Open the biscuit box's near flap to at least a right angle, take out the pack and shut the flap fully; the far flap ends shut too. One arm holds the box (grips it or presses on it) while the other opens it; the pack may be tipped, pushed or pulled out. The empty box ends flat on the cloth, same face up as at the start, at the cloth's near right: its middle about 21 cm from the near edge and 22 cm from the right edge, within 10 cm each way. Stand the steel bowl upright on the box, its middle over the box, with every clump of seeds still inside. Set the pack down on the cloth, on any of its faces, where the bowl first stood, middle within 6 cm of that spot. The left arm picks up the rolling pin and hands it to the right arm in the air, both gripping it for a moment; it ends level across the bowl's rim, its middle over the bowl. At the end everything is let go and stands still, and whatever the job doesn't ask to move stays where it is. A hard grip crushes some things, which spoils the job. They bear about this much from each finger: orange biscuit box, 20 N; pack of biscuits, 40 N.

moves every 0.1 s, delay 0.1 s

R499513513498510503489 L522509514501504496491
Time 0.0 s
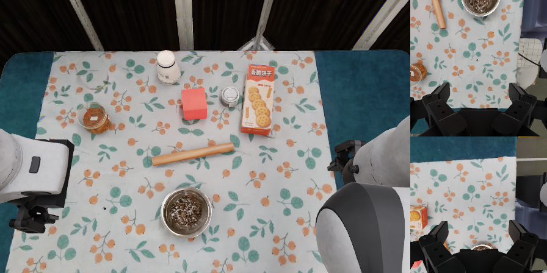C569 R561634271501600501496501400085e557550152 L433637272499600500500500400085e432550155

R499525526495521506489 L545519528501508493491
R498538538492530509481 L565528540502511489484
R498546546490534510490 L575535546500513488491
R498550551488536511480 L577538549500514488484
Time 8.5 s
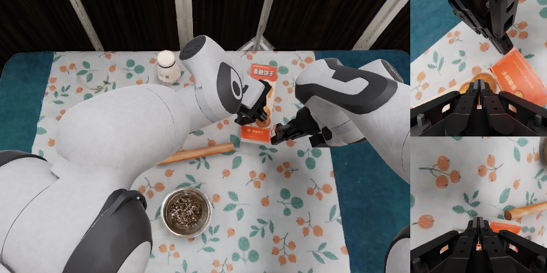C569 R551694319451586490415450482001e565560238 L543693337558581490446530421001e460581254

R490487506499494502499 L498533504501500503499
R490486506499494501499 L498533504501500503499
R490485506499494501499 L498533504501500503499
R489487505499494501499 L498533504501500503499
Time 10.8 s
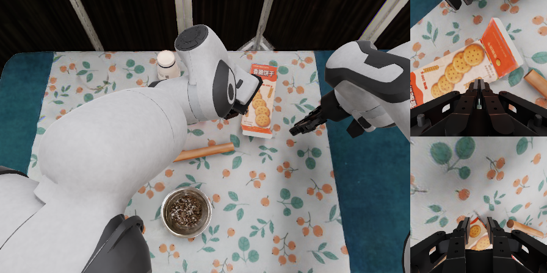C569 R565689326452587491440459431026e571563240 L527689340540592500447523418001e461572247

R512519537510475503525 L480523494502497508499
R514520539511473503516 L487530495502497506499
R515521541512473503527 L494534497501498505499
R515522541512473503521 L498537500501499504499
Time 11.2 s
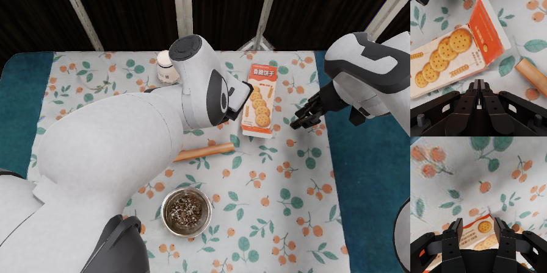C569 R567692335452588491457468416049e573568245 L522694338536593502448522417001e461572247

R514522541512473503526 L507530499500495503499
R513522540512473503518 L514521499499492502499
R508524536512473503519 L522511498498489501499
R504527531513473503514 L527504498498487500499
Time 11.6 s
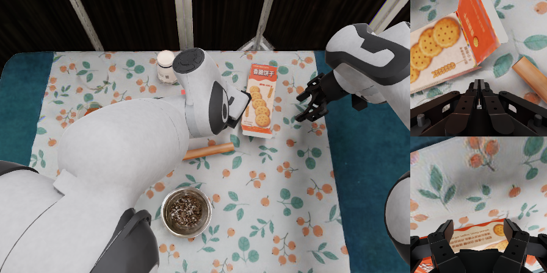C569 R570695344453588492476479405071e576575251 L521702336534594501450520416001e463575249

R497531524513473503506 L528502499497486499499
R492533518513473502500 L527502500497485499499
R495527513509480501500 L526503500497485499499
R499520511506487500500 L526505500497485499499
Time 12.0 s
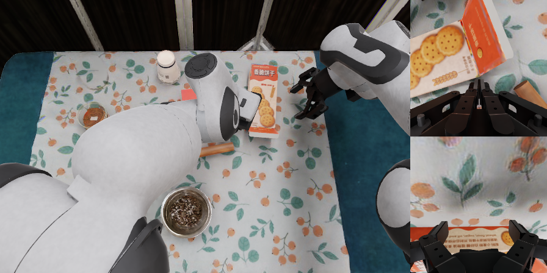C569 R568701350451587492504493400085e578583255 L528702333535594501461516409001e466576248

R504514509503493499500 L525505501497485500499
R506510508502495499500 L524506502497486500499
R507509507501496499500 L513505511499489500499
R506509506501497499500 L505505518501493500499
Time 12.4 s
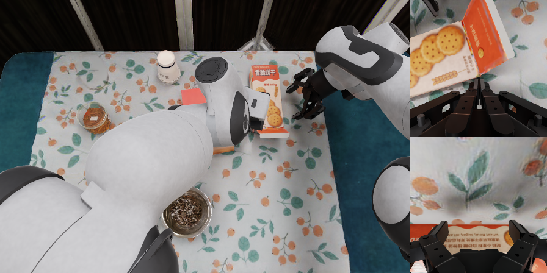C569 R567703351451587492509496401085e579585256 L534702331536593502472512405001e468576247

R504509505 L497505522502495500499
R502507503 L497505520502496500499
R500504501 L497505518502497500499
L498505516
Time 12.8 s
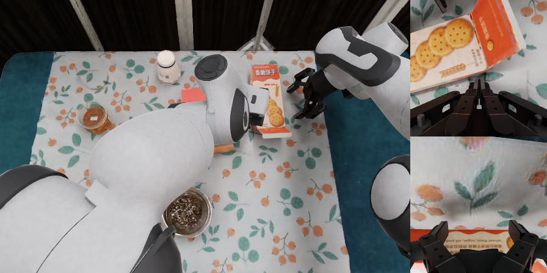C569 R569705353452588492512497401085e579588257 L534702334536593503476513404001e469577247

R499498499 L499504516
R500497499 L498504516
R500497498 L498504516
R500498497 L497505515502499500499
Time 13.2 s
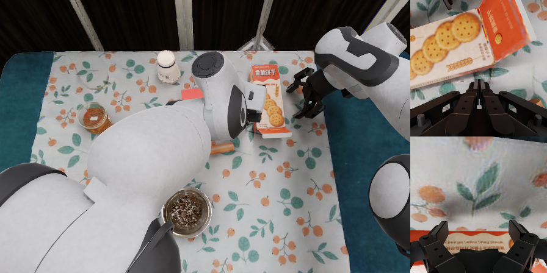C569 R569706353452588492512497401085e580589258 L532702337536593505477513404001e468578248

R500498497 L499505512
R500498497 L500505510
R500498498 L502505508
R500498498 L503504507
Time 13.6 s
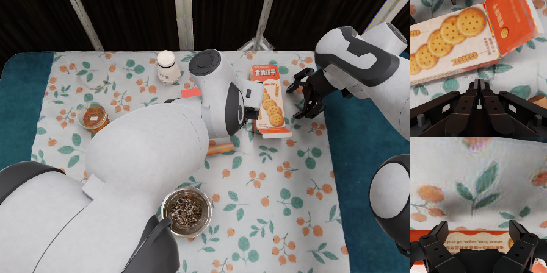C569 R569706353452587492512497401085e580589258 L531702339536593505478514403001e468579249

R500498498 L503504507
R500498498 L503504507
R500498498 L503504506
R500499498 L502504505
R500499498 L501503503
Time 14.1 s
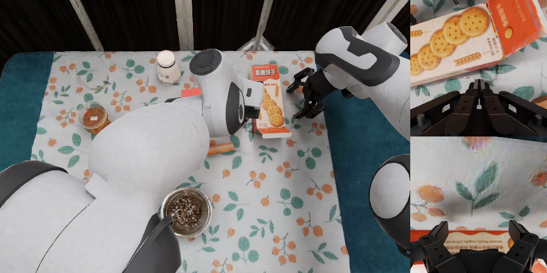C569 R569706353452587491512497401085e580588258 L531702340536593506479514403001e468580249

hold
R500500498
R500500498
R500500498 L500498499
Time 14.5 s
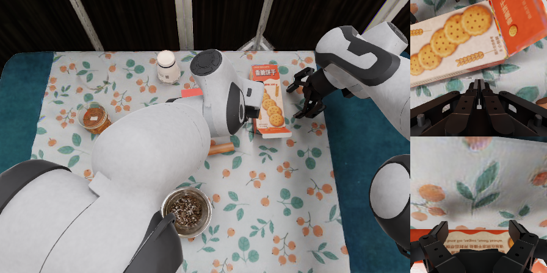C569 R569705353452587491512497401085e580588258 L532703341536593506478515404001e468581250

L500498499
L500499498
L499499498
L499499498
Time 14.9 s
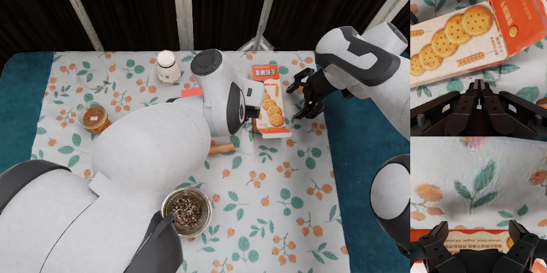C569 R568705352452587491512497401085e579588257 L532703341536593506478515404001e468581250

L499499499
L499499499
L499499499
L499499499
L499499499
L499499499
L499499499
L499499499
R493499495500507500500 L499499509502507499499
R486497490500513500500 L498499519505514499499
R482496490501512500500 L502499523505513498499
R480495492501508500500 L506501523503509497499
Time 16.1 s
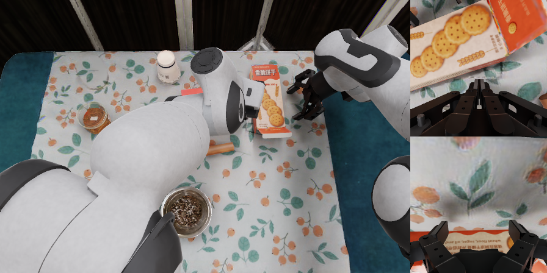C569 R568706352452588493508496400085e579587257 L531703342536593507473517405001e468581250

R480495495501505500500 L511505518501505497499
R481496499501503501500 L515507514499504498499
R479497500501502502500 L520506509499503497499
R476498501500502504500 L524502506499503496499
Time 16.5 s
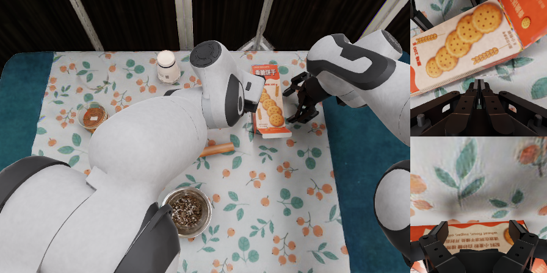C569 R564705349453588495502496400085e577582255 L532701347537592509469522408001e467583252

R473498502500501504500 L527499503498502496499
R470498502500501505500 L528497501498502495499
R468497502500501506500 L530495501498502495499
R466496501500501506500 L531493500498502495499
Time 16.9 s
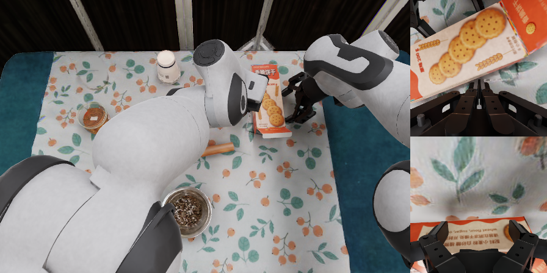C569 R562705349453588496502496400085e577582255 L534701348538592509468522408001e468584253

R469490499499500506500 L532485496498501495499
R471485496499500507500 L533478491497500496499
R476480493500499507500 L536474486497500496499
R479477489501497508500 L539471481496499496499
R484478484504493509500 L543473474495495496499
R487480480507489509500 L545477467493492497499
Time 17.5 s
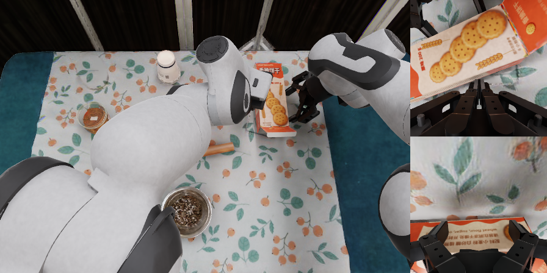C569 R564703349453588497501497400085e577580253 L537698348539592509468522408001e468583252

R489483475509487510500 L546481462493489497499
R489484473510486510500 L546483461493488497499
R489485472511485509500 L546484462494487497499
R488485472512485509500 L546485464495486496499
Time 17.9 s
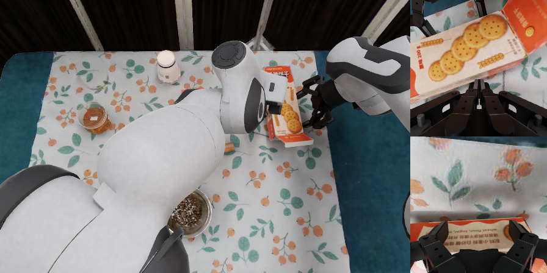C569 R572699343451587499511505401085e581575249 L545693339538592507478516404001e471579247

R487485472511485509500 L544485467496486496499
R484485474510486509500 L541486472497487496499
R481486476508488508500 L537486477498489496499
R475488483505491508500 L529488486500492496499
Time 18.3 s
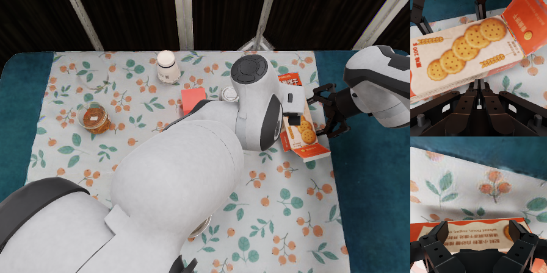C569 R579698336450586502522515404085e584571244 L553692329537593506489511401001e474575242

R472489485504492507500 L527489490500492496499
R471490486504492507500 L525490493500493496499
R472490487504492507500 L525490494500493496499
R473490486503493508500 L526489495501493495499
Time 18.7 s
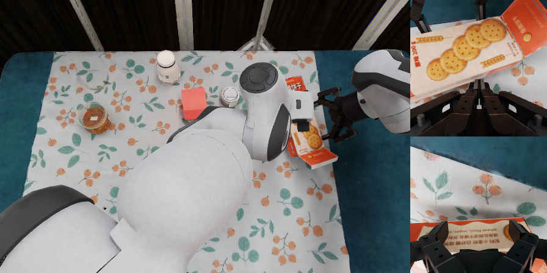C569 R581697333449586503527519406085e585569241 L555691324536593506494509401001e475574239

R474490486503493508500 L527489496501494495499
R474491486503493508500 L527489496501494495499
R473491486503493508500 L526489497501494495499
R472491487502493507500 L525489499501494495499
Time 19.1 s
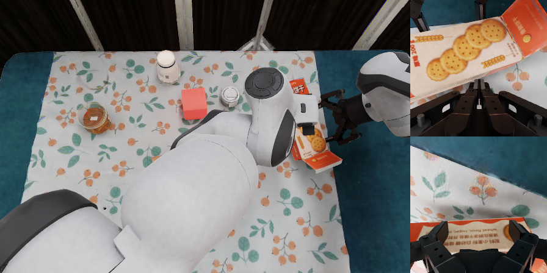C569 R583696331449586504530522407085e586568240 L557691322536593506496508400001e476573238

R470492489501494507500 L523489501502495495499
R469493491500495507500 L521489504502496495499
R467493492500496507500 L520489505502496495499
R467493492500496507500 L519489505502496495499
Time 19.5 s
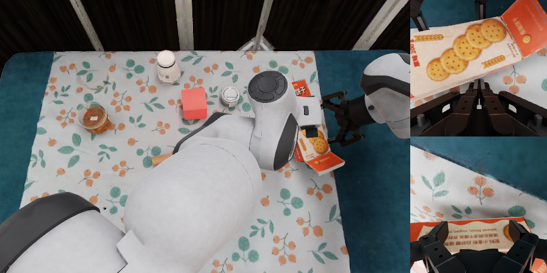C569 R584695330448586505532524408085e586567239 L559691320536593507498508400001e477573237

R468494492500496507500 L520489505502496495499
R468494492500496507500 L520489505502497495499
R468494492500496507500 L521489505502497495499
R468494492500496507500 L521489505502497495499
R470491490506496509500 L521487503502497496499
R471488487512496511500 L522485500502497496499
R472486484517496513500 L524483496501497496499
R473484480520495514500 L525481493501497496499
R471482485517495512500 L523478498501498496499
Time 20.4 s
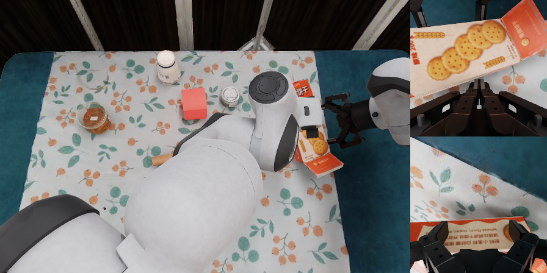C569 R584694330444582515530537412085e588566236 L559690319536593507499508400001e477572236

R467480492514495510500 L520475505500498496499
R463477505509495508500 L516471516501499495499
R459474515506495508500 L513469525501499495499
R457474520503495507500 L512467530501500495499
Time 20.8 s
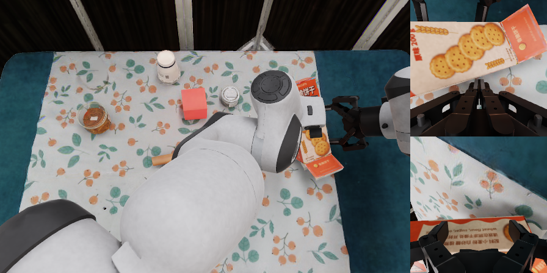C569 R584689330440576525528550418085e590563232 L559687319536593507500508400001e476571235

R457475523502495507500 L512467533502501494499
R458478525500495508500 L513469534502502494499
R458481525499494508500 L513471534503503494499
R458486526498494508500 L514475535503503495499
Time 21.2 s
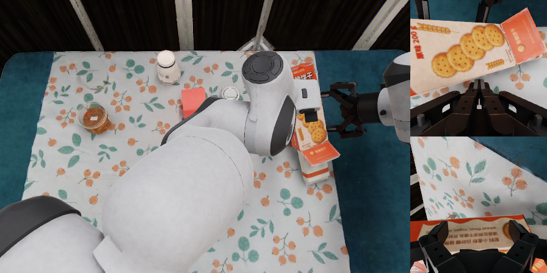C569 R581683336440575528529553420085e588562232 L556681326537592508501508400001e474570236

R459491528496494507500 L515480537503503495499
R459500530494494506500 L515488538503503494499
R460507531493494505500 L516495541503503494499
R461516531492494505500 L518505540504503493499
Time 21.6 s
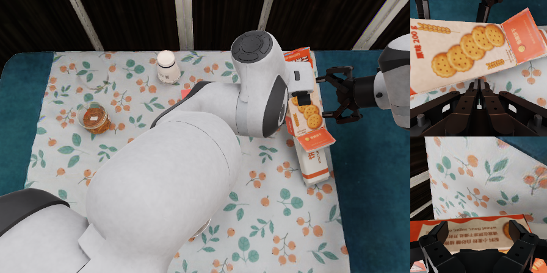C569 R577678345440575528528552420085e587564235 L552676335539592510501511401001e472571239

R462523530491494504500 L520511540504502493499
R463529529491495504500 L522516538504502492499
R464532529490495504500 L523518538504502491499
R464531530490495504500 L523517539505502491499
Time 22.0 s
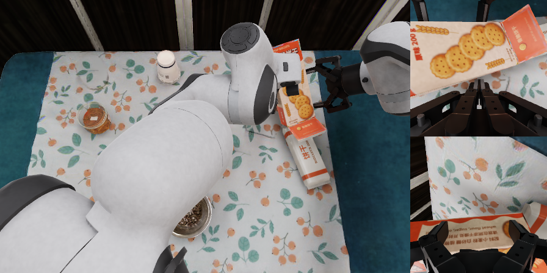C569 R574682354441577523530548417085e586570242 L548681344539591512500513401001e471576244

R464529531490495504500 L523516540506501490499
R464521533491496504500 L522508541506501490499
R464514532492496504500 L522500540506501490499
R466509524494496504500 L525495532505501490499
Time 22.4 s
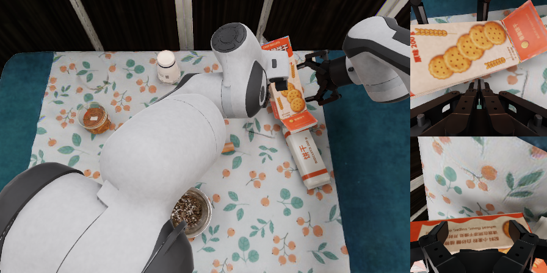C569 R571689362442580518530542414085e585579249 L545687352540590514500515401001e471582249

R469498518494496503500 L526484524503502491499
R471491512493497501500 L527476517502502492499
R472482506491497499500 L528467512501502492499
R472476502491497498500 L526461508501502493499
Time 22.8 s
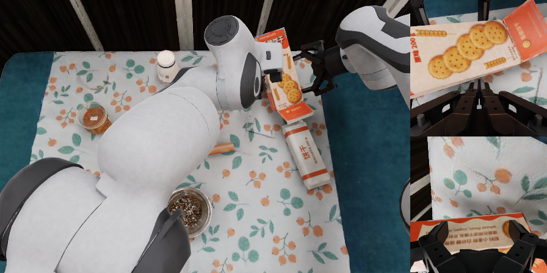C569 R569688368444581517530539413085e584583253 L544687358542589516500518402001e470585252

R471482498492497500500 L525467504500502494499
R471490495493497502500 L525474501500502494499
R471498493494496503500 L526482499499502495499
R471503492494496504500 L526487498499502495499
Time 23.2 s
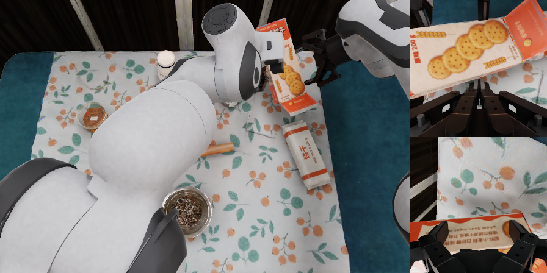C569 R569681370448584515531535412085e581581253 L544680361543589517501519402001e469583251

R471504493495496504500 L526489498499502495499
R471504493495496504500 L526488499500502495499
R471504494495496504500 L526488499500501495499
R471504494495496504500 L526488499500501495499
R468507479494495505500 L523490486499501497499
R466510464492494507500 L519491472497500499499
R465511459491494508500 L518491467497499500499
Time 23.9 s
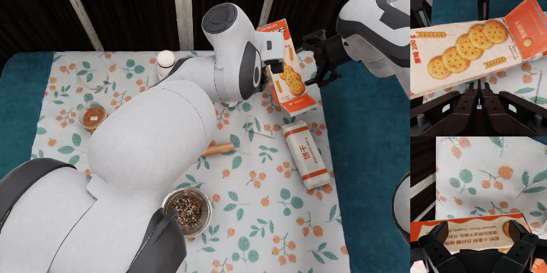C569 R569681369448584513531533411085e581581253 L544680359543589516500518402001e469583251

R464510450491495506500 L516491459497498501499
R463506446493496505500 L514489455498498501499
R461503440493496504500 L512490451498498501499
R460501437493496503500 L510491449498498501499
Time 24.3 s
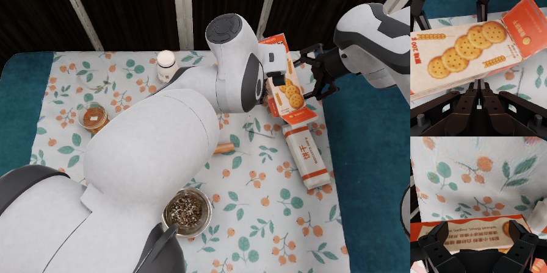C569 R568685361447584508531528409085e581578251 L543682351540591513500514401001e469578247

R461498450495496504500 L511491462
R461498449495497504500 L511492463499498501499
R461498448494497504500 L511493462499498501499
R464498457495497504500 L513494471
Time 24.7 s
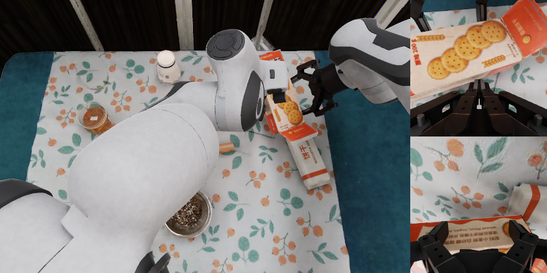C569 R565687347449586503532522408085e579570245 L540682337536593509500510400001e468570241

R464499453495497504500 L513495468500498500499
R464499450494497504500 L512495465499498501499
R465498458495497504500 L514494473
R464498454495498504500 L513495469500498500499
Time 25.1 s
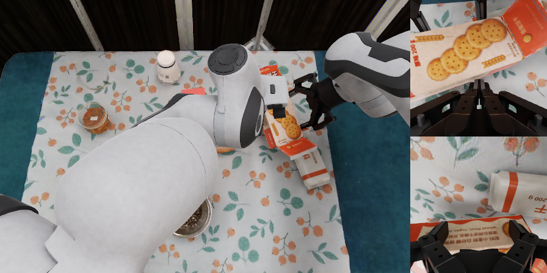C569 R563688337450587498533517407085e577566241 L538683327533594506499506400001e467565236

R464498451494498503500 L513495466501498500499
R466498459495498504500 L514495474
R465498454494498503500 L513495470501498500499
R464499451493499503500 L512495467
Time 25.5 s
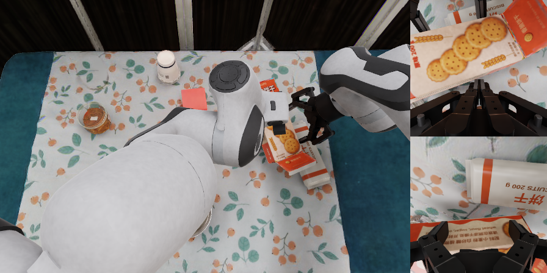C569 R562690327451587495533513407085e576561237 L536684317530595504499504400001e466561231

R465498459494499503500 L513494475
R465498455494499503500 L513495472502498499499
R464498452493499502500 L512495468501498500499
R466497460494499503500 L513494476502498499499
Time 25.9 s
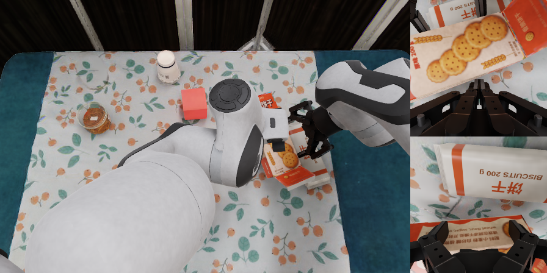C569 R560691316452587491533509406085e574558233 L534685307528596502499503400001e464558227

R465498456494499503500 L513494473502498499499
R465499453493499502500 L512494469502498499499
R466498461494499503500 L514493477502498499499
R466499457494499503500 L514494473502498498499
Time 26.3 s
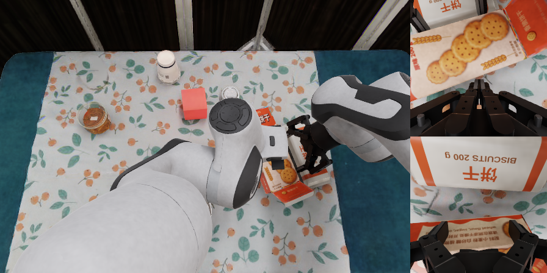C569 R558692306453587487533504406085e572555229 L532687296526597501499501400001e463555223

R465500454493499503500 L514494469502498498499
R465504451493499503500 L514498467502498497499
R465507450493499502500 L515501466503498496499
R466512456495498503500 L516506472503498496499
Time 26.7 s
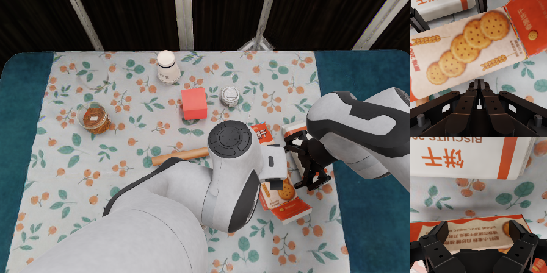C569 R556693297454587483534500406085e570553226 L531688287524597500499500400001e462553219

R467516462496498504500 L517510478503498495499
R469511473498498504500 L519506489503499495499
R470513479498497505500 L520507494503499495499
R470513483499497505500 L521507499503500496499
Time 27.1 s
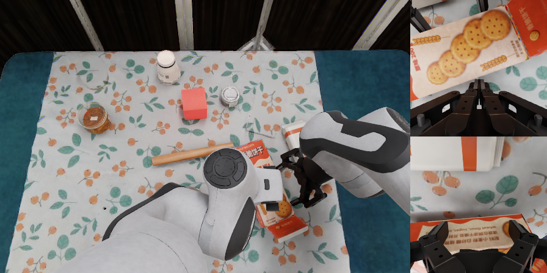C569 R554698286455587480533496406085e569552224 L529693277524597500500500400001e461552217

R471514485499497505500 L522508501503500496499
R471513487498497505500 L522507503502500496499
R471513489498497505500 L522507505502500496499
R471513491498497505500 L522507508502500495499
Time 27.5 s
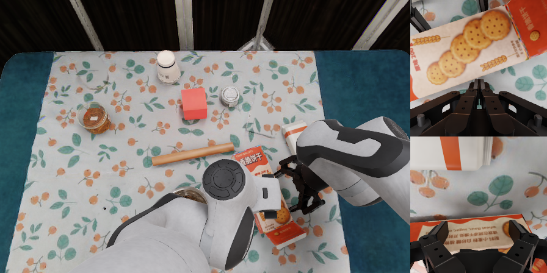C569 R554701282455587480533495406085e569552225 L528696273524597500500500400001e463553217

R471513493498497505500 L522507509503499495499
R471511494498497505500 L522504510503499495499
R471511495498497506500 L523504512502500496499
R471512496498497506500 L524504513502500496499
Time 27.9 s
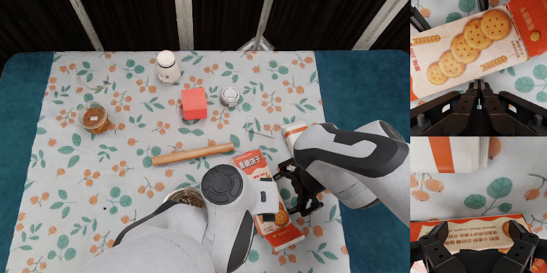C569 R553703281456587480533495406085e569553226 L528699272524597500500500400001e464554218

R472512497499497506500 L524505514502500495499
R473511497499497505500 L525503514502500495499
R473510497499497505500 L525501514502500495499
R473509497498497505500 L525501514502500496499
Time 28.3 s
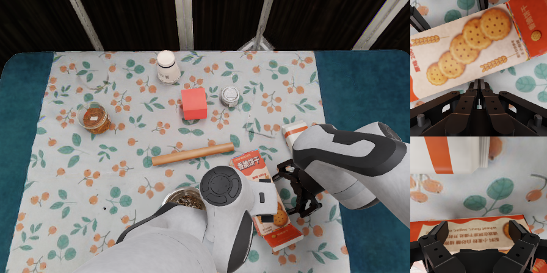C569 R553704281455587480533495406085e569553227 L527700272524597500499501400001e464554219

R473509497498497505500 L525501514502499496499
R473509497498497505500 L525501514502499496499
R473509497498497505500 L525501514502499496499
R473509497498497505500 L525501514502499496499
R473509497498497505500 L525501514502499496499
R479510501499497504500 L519503511501499497499
R485512504500498504500 L512505508500499498499
R491512507501498503500 L506508506
R497512510502498502500 L499510503499500500499
R505510514501498502500 L492507499
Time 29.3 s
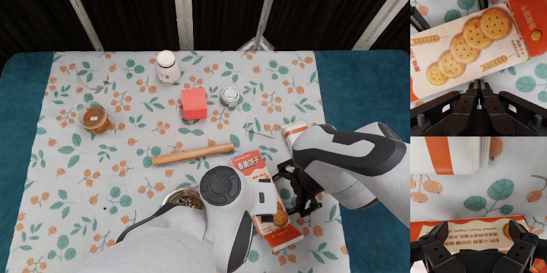C569 R553705281455587480533495406085e570553227 L527701272524597500500500400001e464554219

R512508518501498503500 L484504495
R519495515499505503485 L485484496499499499499
R523482510496512503485 L488463496498497499499
R522473501494517502472 L503455503497496498499
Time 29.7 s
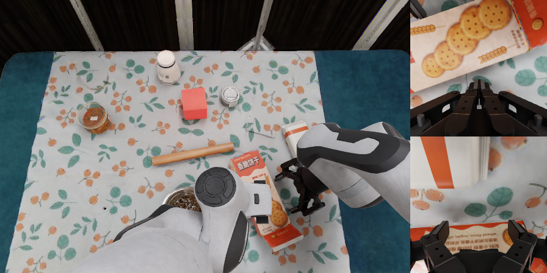C569 R556705282454587481530495405078e570554227 L524701272523597500500500400001e463554219

R518465496493521502482 L516454507495495498499
R509463492493521501470 L528467511495495499499
R502465488494521501476 L538480516494495500499
R497472488495517501485 L537492516495495500499
